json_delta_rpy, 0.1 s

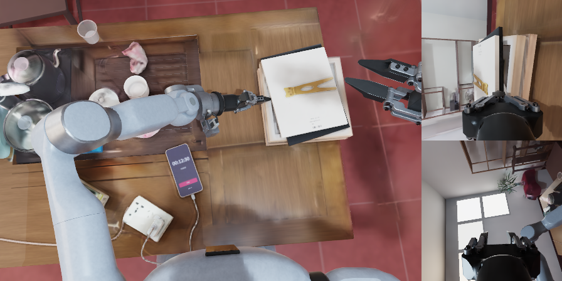R 338 -195 695, 41 91 0, -13 6 -99, 43. L 511 -189 93, 15 -90 -42, -7 41 -91, 0. Camera 166 15 1139, 22 -2 -98, -8 -100 0

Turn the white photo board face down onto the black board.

{"right": {"grip": 0.49}, "left": {"position": {"x": 0.0, "y": -1.6, "z": 2.7}, "rotation": {"roll": -0.2, "pitch": 0.0, "yaw": 0.0}}}
